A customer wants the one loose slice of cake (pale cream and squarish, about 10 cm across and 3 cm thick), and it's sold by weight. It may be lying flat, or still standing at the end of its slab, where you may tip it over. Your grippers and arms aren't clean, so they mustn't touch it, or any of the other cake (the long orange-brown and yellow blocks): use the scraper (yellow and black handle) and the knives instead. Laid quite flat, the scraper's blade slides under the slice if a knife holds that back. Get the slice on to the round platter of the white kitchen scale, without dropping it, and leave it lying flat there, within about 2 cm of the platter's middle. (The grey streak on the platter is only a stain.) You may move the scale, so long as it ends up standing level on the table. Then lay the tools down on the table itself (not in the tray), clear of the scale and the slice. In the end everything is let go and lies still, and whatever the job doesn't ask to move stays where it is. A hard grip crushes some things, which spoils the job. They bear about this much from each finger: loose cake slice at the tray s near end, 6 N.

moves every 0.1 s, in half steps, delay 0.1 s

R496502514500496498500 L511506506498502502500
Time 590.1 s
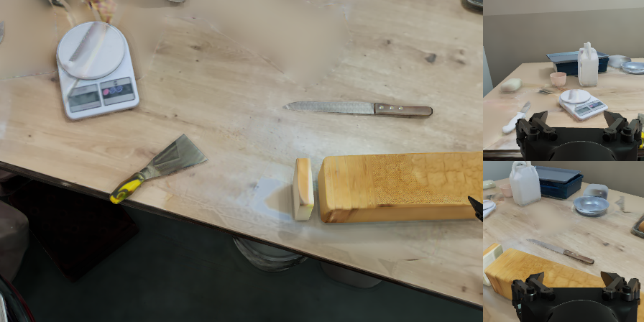C569 R603743334466557575590497543090e628706186 L378740323530526592595502468089e392755184

R492504529499490496500 L523512509498506502500
R487510551497482492493e535460571 L542522518496512503495
R483512566495478489493e540452594 L553528523493514505495e466466497
R484516558495480491495 L548524520494512503500e463462493
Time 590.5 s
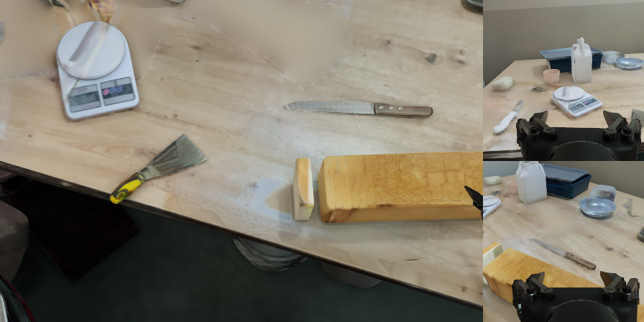C569 R601744342461559570585494552085e632702197 L385744327535530589593503462086e390753184

R482514560497478492493 L550528517494512503495
R483514566495478489494 L556530520493512505495
R481510570495478489500 L558528522493514505500
R478508574497476490493 L558526522494514503494e457462517
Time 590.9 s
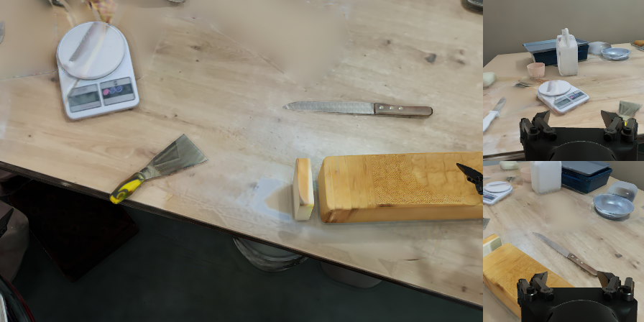C569 R598746354455564562575490565079e636697215 L395750331542535584589503454081e383747186

R480510576497476490494 L555530524494514503495e453456520
R480510572497478490500 L554534519491514505500
R478510572497478490494 L554532521491514505495
R478512574497476490494 L555528524493514505495
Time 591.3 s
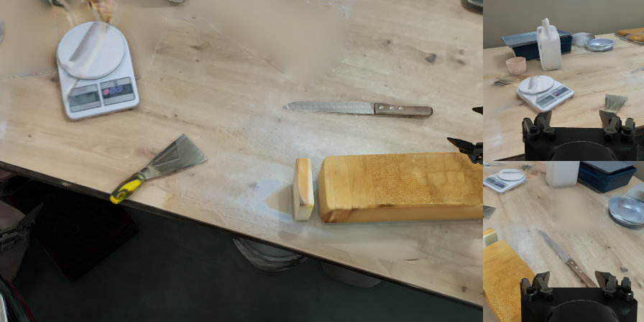C569 R596748366451568554565486575073e636696233 L405755335548540578585504447076e376742190

R478510572497478490500 L552528521494512503500e463462537
R479518568495478489493 L554530521494514503494e458454543
R479526566495474489494 L557536524491516505495
R480524558497478490500 L552532521492512503500
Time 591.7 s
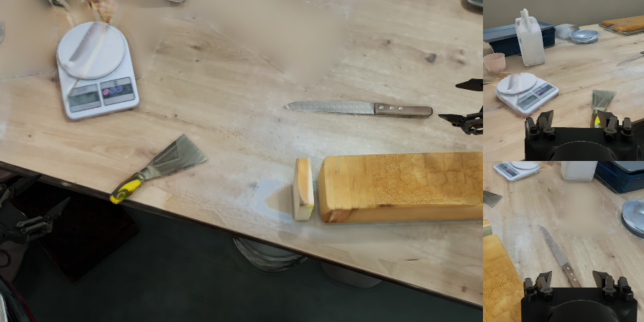C569 R593751379448573544550484585065e632694253 L416761339554545571579503438070e369735199

R481536548495480489494 L550528521494512503495
R483552538495476489494 L555530524493514505495e477472564
R486554532495478489500 L549526523493512505500e482478562
R484558528495480489493 L549528523493514505494
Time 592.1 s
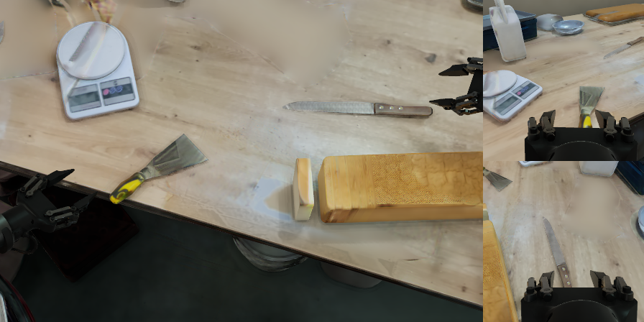C569 R590759388447578533532482593058e623694272 L429768344559551563572502430064e365732212

R484564528495478489494 L555532526491514505495
R485562522495480489500 L551526525494512503500
R483562522495480489495 L547528522496510501500
R483560522495480491500 L541534522496508501500e512514548
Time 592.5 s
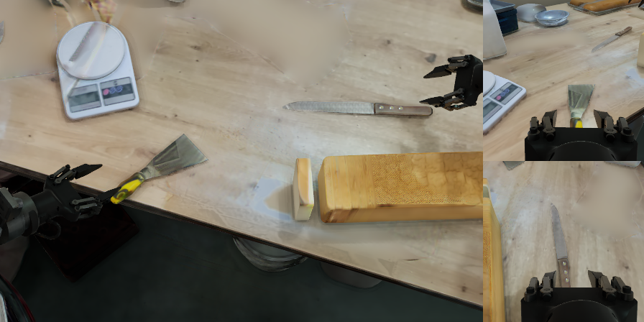C569 R588769392449582525517482597052e614696283 L438773348562555555566501425060e367735223

R483556520495486493500 L538530517496508501500e508506543
R482548514497492496500 L522526515498506502500
R483540506 L515524512
R488532502498498498500 L509522507
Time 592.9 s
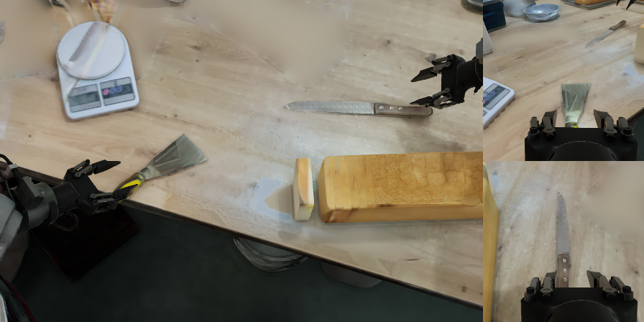C569 R585778396450585518508484598049e603700293 L444779351564557551562500422060e369738230

R492526501 L507516505
R492520503500498498500 L505514507e497492510
R494516501e487498510 L503510506e494486511
R496516499e489496509 L502510502
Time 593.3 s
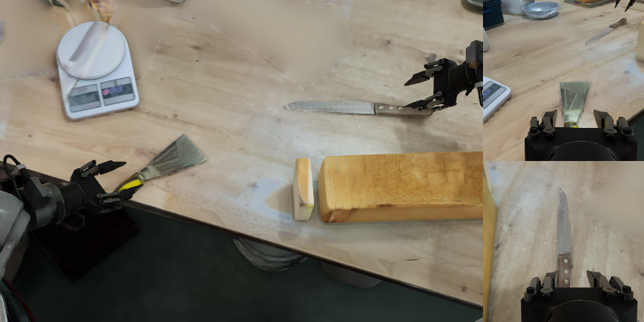C569 R583783396450585517507484598049e601701295 L446783353564557551562500422060e370739231

R500516500 L501510504
R496514501 L503512504
R492510501 L503510504
R496508499 L502504502
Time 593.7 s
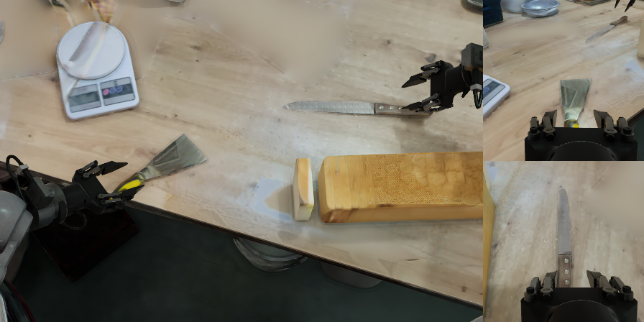C569 R583785396451585518506483598049e601701295 L446785353564557551562500422060e369738232

R496504497 Le495490505
Le495490505
Re493502505
Re493502505
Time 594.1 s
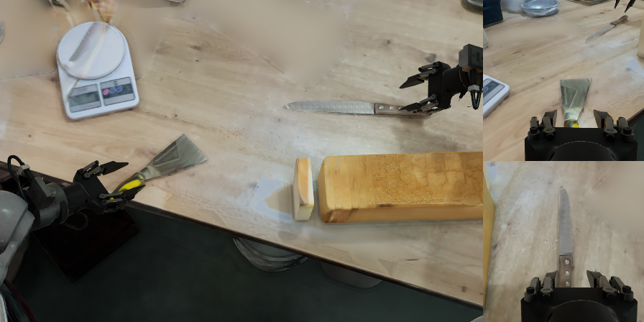C569 R582786396451585517506484598049e601701295 L446785353564557551562500422060e369738233

Re493502505
Re493502505
Re493502505
Re493502505
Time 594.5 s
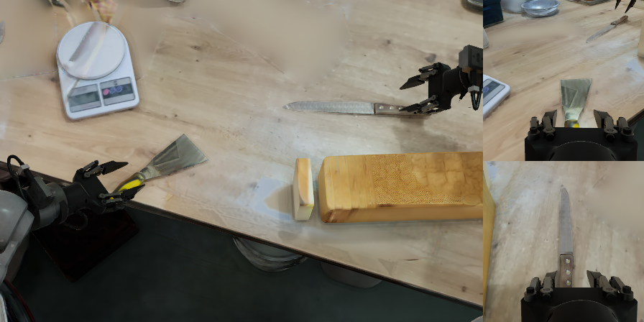C569 R582786396451586517506484598049e601701295 L446785353564557551562500422060e369738233

Re491502505
Re491502505
R488508500e496502503 L505512511
R474516499e498504502 L510524519
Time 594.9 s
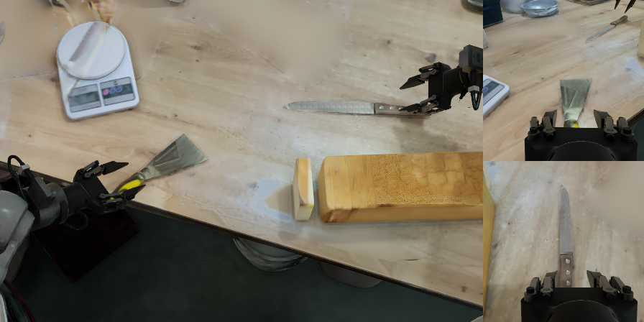C569 R582786396451585517506484598049e601701295 L447785354564557551562500422060e369738233

R474526497 L512532518
R484530496 L507532511
R490532497 L505528509
R490524497 L505520505
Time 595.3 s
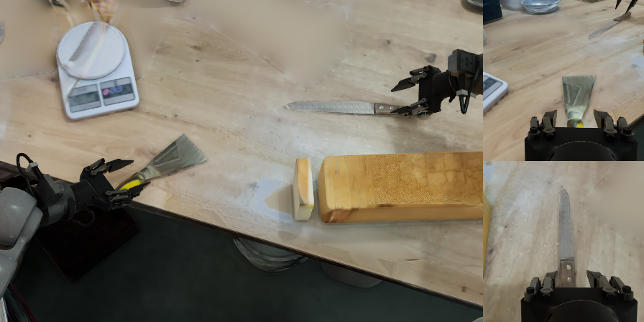C569 R578790396451585518507483598049e601702295 L448791357564557551562500422060e372741236

R494520497 L504516503e501498510
R496520497e487508508 L502516502e499496510
R496520499e485508510 L500518502
R498518498 L500514502
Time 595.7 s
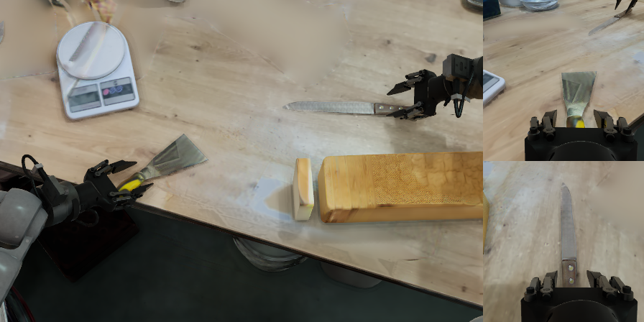C569 R577794396451585517506484598049e600704296 L449795357564557551562500422060e372742237

R498516500 L502514502
R498516498e487510508 L502514500
R498512500 L502510500
R500508500e489506507 L500504498
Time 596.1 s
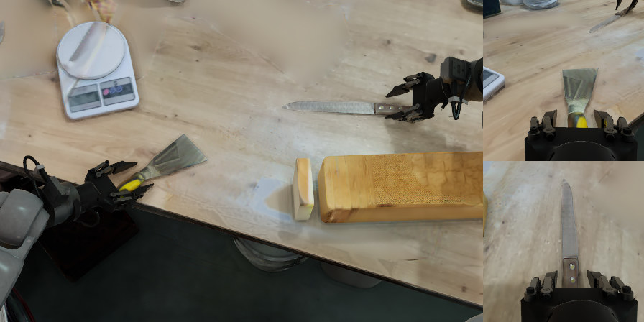C569 R577796396451585517506484598049e599704296 L449797358564557551562500422060e373742237

R498504500
R498504498
R498502498
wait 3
R498506500 L502504500
R498512500 L502510500
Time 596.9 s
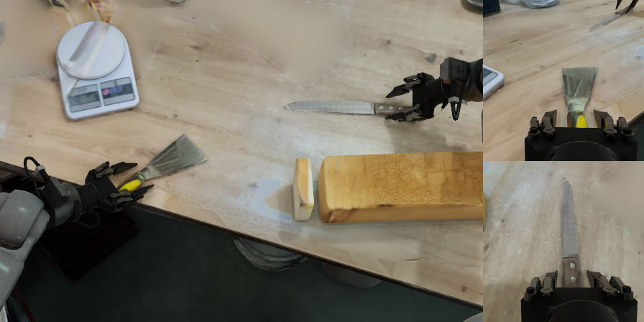C569 R577797396451585517506484598049e599705296 L449797357564557551562500422060e373742237

R500510500 L500508500
L500506500
L498506500
L498506500
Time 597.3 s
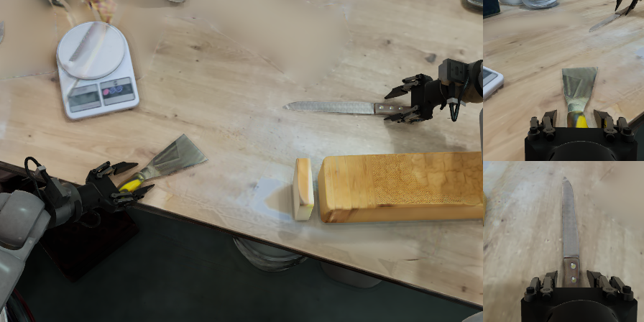C569 R577798396451585517506484598049e598705297 L449797358565556551562500421060e373743237

L498506498
L498506498
L498504500
L498504500
R492496499 L506496503
R482492502 L511486506
R484494500500498500490 L509488505500502500487
R494496499500498500490 L508492503500502500487
R502498502500500500460 L504494503500500500460
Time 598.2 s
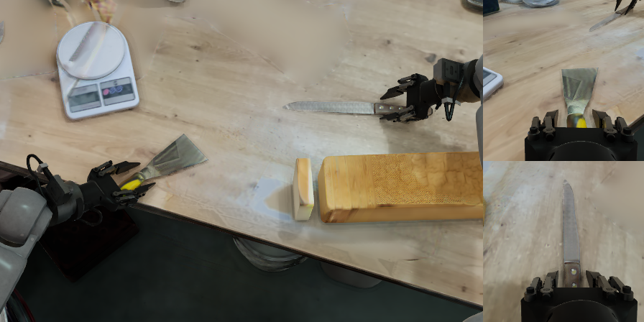C569 R574798396451585517506484599041e598705297 L450797358564558550562500421050e374743238

R500498502500500500460 L504494503502500498460
R500486500500500498472 L506486501502500498463
R498474498501500496475 L508478501500500500470
R501446492501500492475 L514462498500502498470
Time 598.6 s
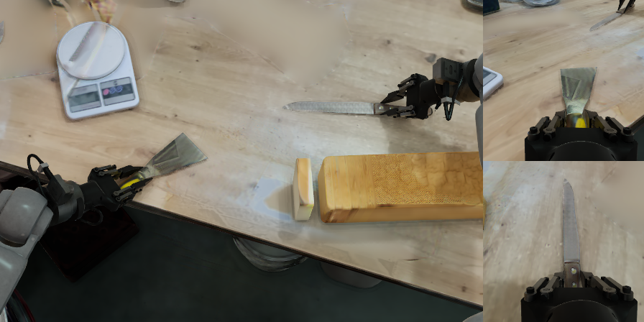C569 R574797396452586516506485599027e599703296 L450797358564558550562499422032e374743238

R505424491501500490475 L518450498502504498470
R510412487501500490490 L525456497504508501490e490480513
R513416480502500488490 L531464496504514501490e493480519
R513432480503498490490 L527476496502514500490
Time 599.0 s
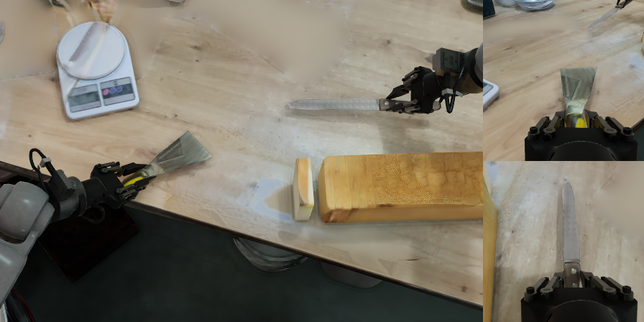C569 R576784392461591515505485599027e606693291 L455791357566559547558500419032e373741240

R513434476503498492490 L525484495502514500490
R520434468501500490490e531446464 L529490494500516500490
R523428467501500490490e529444462 L533492494500518500490
R523428467501500490490 L533490496502518500490
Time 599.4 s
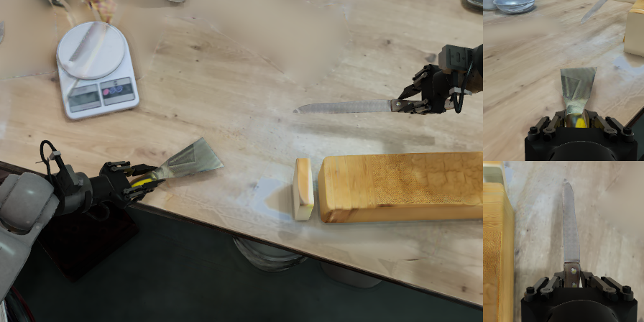C569 R579774386466593515503485599027e612685285 L459790355570560540550499413032e373740244

R523428467501500490490 L531490496502518500490
R521428466501500490490 L531490494502520500490
R521428466501500490490 L531492496502520500490
R521428464501500490490 L533492496500518500490
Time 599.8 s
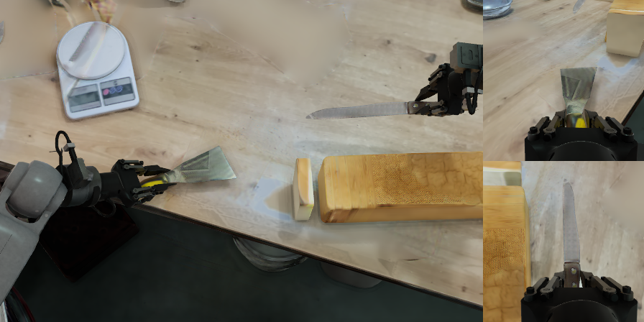C569 R584760378475596514502485599027e617676277 L466790353574560529536500407032e376740251

R521430464503500490490 L533492494500518500490
R519430462503500490490e516456458 L533490494502520500490
R517432460501500490490e511452459 L531492494502520500490
R519434462501500490490 L531492496500518500490
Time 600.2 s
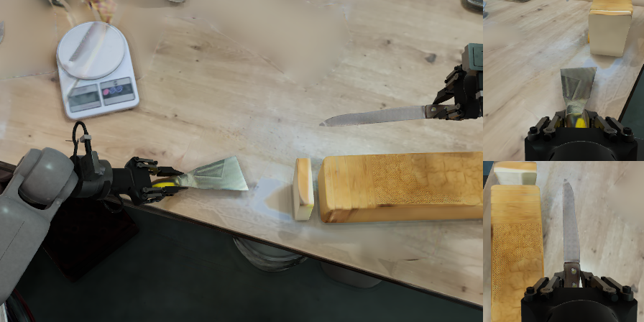C569 R588748370483597514501486599027e620670270 L472790351577561518523500403032e379740257

R510442455502500488490 L531492494500518500490
R502452442502500486490 L533492494502520500490
R494460443502498488490e510464455 L529492494502518500490
R489468444501498490490e506460454 L529492496500516500490
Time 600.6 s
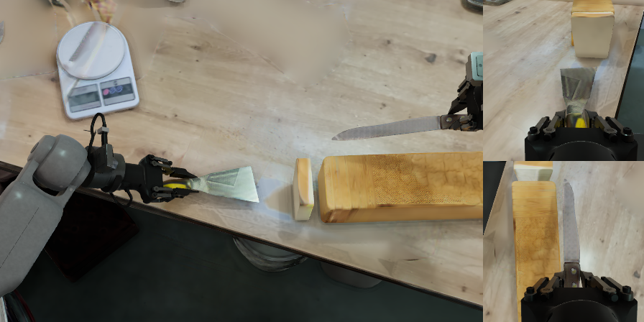C569 R589740359491599514499486599027e623665262 L478790349578562507510499400032e383740263

R493476445502500488490 L525494497500514500490
R488478452502498488490 L522494499502512500490
R489484460501498492490e500472472 L518494498502510500490
R493490477e493466479 L512494500500506498490
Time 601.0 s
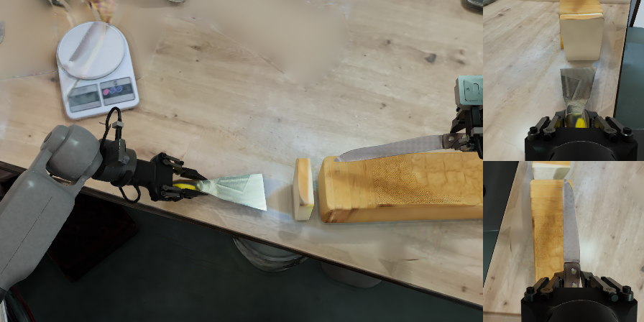C569 R588737351499599514498486599027e624660256 L482790348578563501502499400032e386739267

R494494481501500494490 L512496500500504498490
R492496481 L512500500500504500490
R490500481501498496490 L516498500
R494500485e486464486 L514498502502504498490
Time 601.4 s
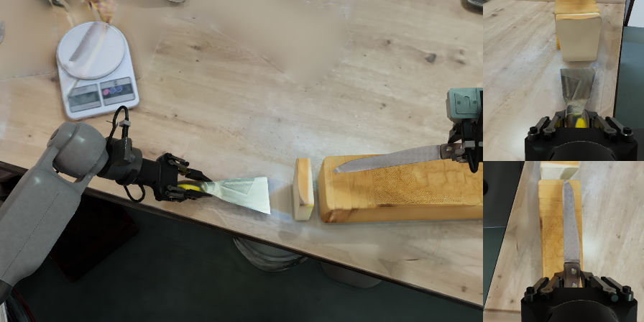C569 R587737346502599514497486599027e622655253 L485791347578563498499498400032e388740269

R494500485500500498490e480456485 L512498502
R501494490 L508496501
R496498497 L508498501e499490508
R494508499e484472498 L510500501e501490508
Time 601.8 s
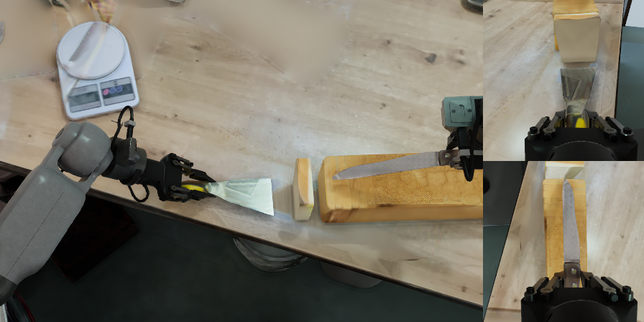C569 R586738344503599514497486599027e620650251 L487792347578562498498499400032e389740270

R492508499e478466497 L506498501
L504494503
R500494500 L504492503
R498496500 L504492503
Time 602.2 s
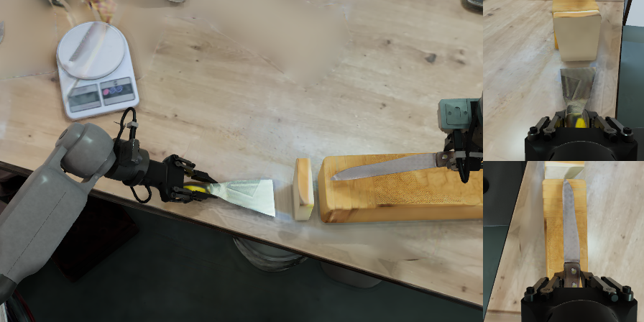C569 R586739344503599514498487599027e618647251 L487793347578563498498499400032e389739270

R498496500 L504492503
L504494501
L502496500
hold
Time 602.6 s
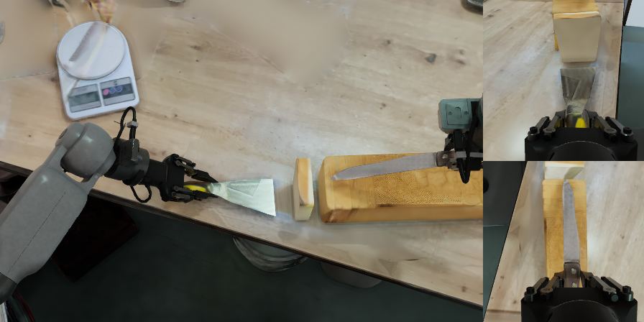C569 R585739344503599514497486599027e618647251 L487793347578562498498499400032e389739270

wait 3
R492508499 L509504495
R486518498 L515510492
R478526497 L518516488
R474530497e478478513 L514520488
R472528496e474474515 L509518491
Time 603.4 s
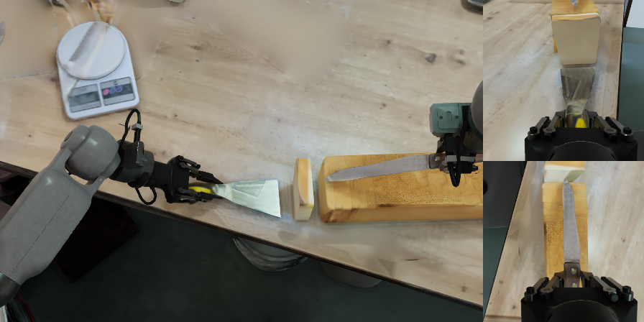C569 R582742344502599515498486599027e617646252 L490794347579562498498500400032e390740270

R478524495 L505516495
R474514499 L500510498
R470506496 L498508498
R480502499e479480509 L498506498
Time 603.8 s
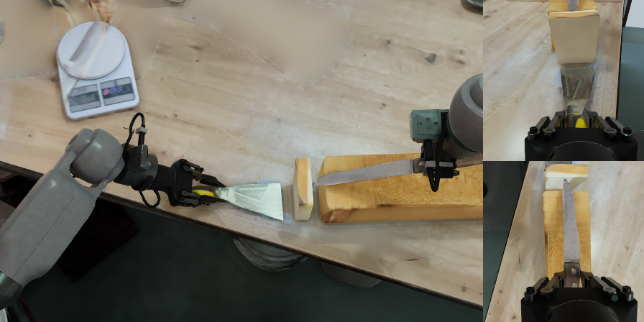C569 R576746344503599514498486599027e613643255 L491795346579562498498499400032e390741270

R482502500e477476507 L498506500
R486500498 L498506500
R484498500 L498506498
R486500500 L498504498
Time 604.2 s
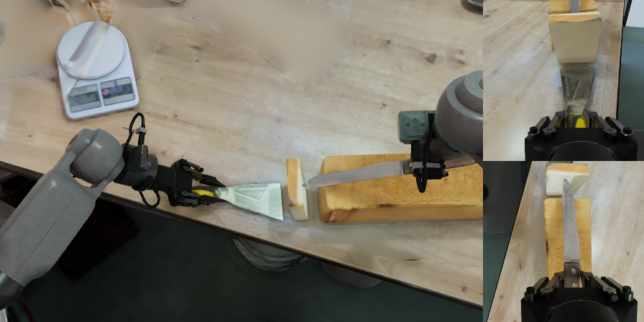C569 R573746343503599514497486599027e610640256 L491796346579562498498499400032e390741270

R486502500e477480505
R484502500e473476506
R490500499
R494498499
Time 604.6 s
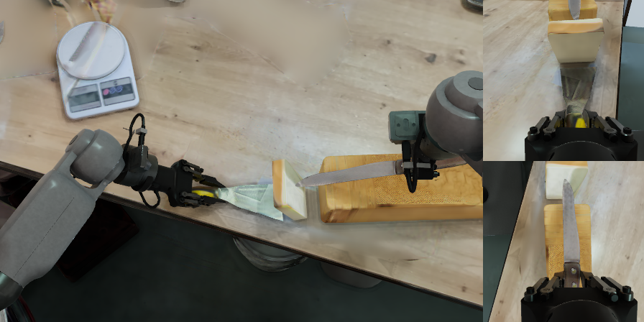C569 R569746343503599514497486599027e607637257 L491796346578562498498499400032e390741270

R498500500
Re488490500
Re488490500
hold
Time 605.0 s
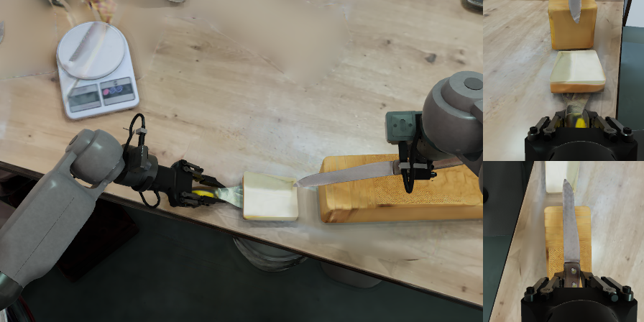C569 R569746343503599514497486599027e606636257 L491796346578562498498499400032e390741270

hold
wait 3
R513490508 L498496500500502498490
R526482514500500502490 L496490501501502496490
R539474523501502504490 L492486503501500494490
